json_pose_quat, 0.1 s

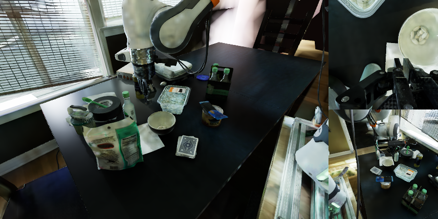R 578 124 133, 2 -3 -100, -90 43 -3, 10. Camera 192 502 480, 51 -63 -59, -79 -61 -4
{"arm": {"position": [0.578, 0.124, 0.133], "rotation": [0.001, 0.534, -0.846, 0.018], "gripper": 0.010}}

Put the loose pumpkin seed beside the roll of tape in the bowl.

{"arm": {"position": [0.537, 0.120, 0.118], "rotation": [-0.001, 0.430, -0.903, 0.001], "gripper": 0.000}}
